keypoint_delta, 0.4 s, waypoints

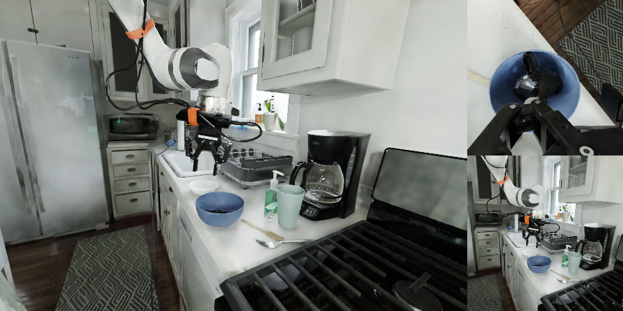R -80 175 563, -9 100 -1, -98 -9 18, 60. Camera 365, 1 21 98, 100 -4 0

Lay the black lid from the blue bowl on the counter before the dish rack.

R520557499504496511525506488
